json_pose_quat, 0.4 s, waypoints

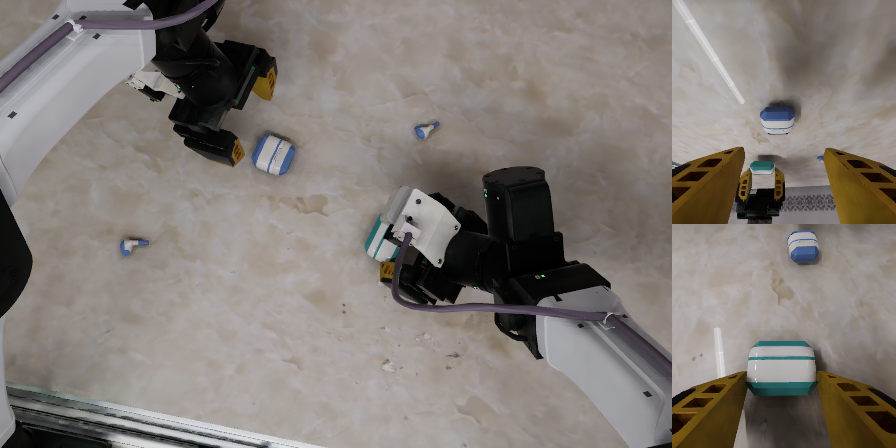R 318 -73 29, 19 66 -72, 96 -27 1, 59. L 414 126 74, -5 -35 -94, 98 -20 2, 67. Camera 154 -24 769, 23 4 -97, 19 -98 0
{"right": {"position": [0.318, -0.073, 0.029], "rotation": [0.222, -0.739, -0.561, -0.300], "gripper": 0.059}, "left": {"position": [0.414, 0.126, 0.074], "rotation": [0.121, 0.764, 0.620, -0.132], "gripper": 0.067}}

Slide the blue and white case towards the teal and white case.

{"right": {"position": [0.314, -0.072, 0.016], "rotation": [0.222, -0.737, -0.566, -0.294], "gripper": 0.019}, "left": {"position": [0.410, 0.129, 0.067], "rotation": [0.103, 0.763, 0.623, -0.138], "gripper": 0.069}}
